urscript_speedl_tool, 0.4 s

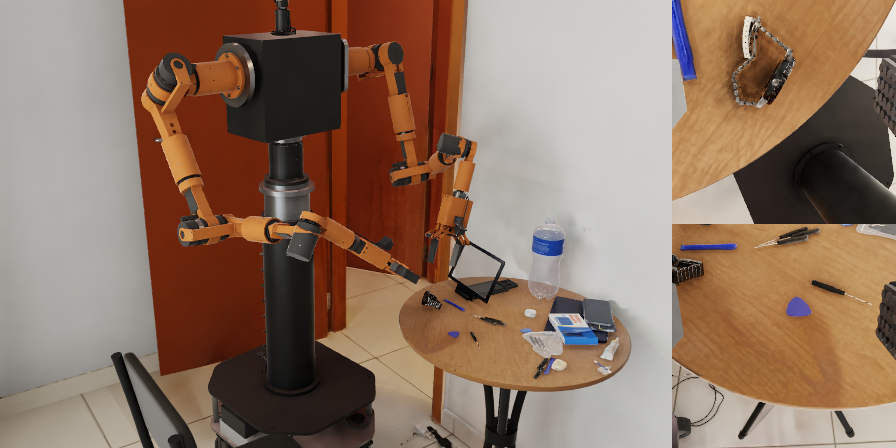R 173 700 1564, 70 59 42, 51 0 -86, 73. L 293 771 1791, -24 94 -26, -84 -33 -42, 72. Base. Camera 898, 0 34 94, 100 0 0

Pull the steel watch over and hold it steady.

speedl(in_tool([0.000, 0.000, 0.000, 0.00, 0.00, 0.00]), a=5) # right
rq_move(119) # right
speedl(in_tool([-0.007, 0.009, 0.012, -0.02, -0.03, 0.08]), a=5) # left
rq_move(143) # left
set_base([0.001, 0.001, -0.003])
